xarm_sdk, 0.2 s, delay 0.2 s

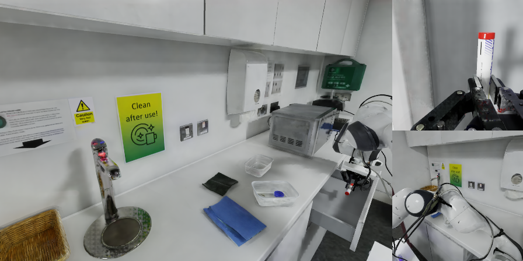R 330 -594 -110, 6 2 -100, 100 7 6, 17. Camera 141 643 539, 75 -58 -32, -61 -79 0
arm.set_servo_cartesian([330.1, -594.4, -110.5, 176.5, -0.8, 94.2])
arm.set_gripper_position(164)

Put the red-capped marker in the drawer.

arm.set_servo_cartesian([335.4, -610.3, -155.0, 175.4, 0.1, 94.9])
arm.set_gripper_position(0)
